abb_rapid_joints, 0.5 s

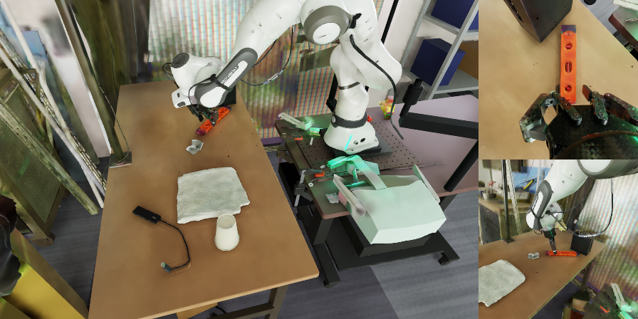R joints 28 36 -40 -112 7 130 -63, 551 -152 34, -22 -27 -94, -77 64 0, 60. Camera 599 866 764, -13 -72 -69, -98 18 0
MoveAbsJ [28.5,35.9,-40.3,-112.4,7.0,129.8,-62.6], vmax, fine, tool0;
g_MoveTo 59.9;

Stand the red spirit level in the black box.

MoveAbsJ [26.4,38.3,-38.7,-111.7,8.1,131.5,-63.0], vmax, fine, tool0;
g_MoveTo 60.0;
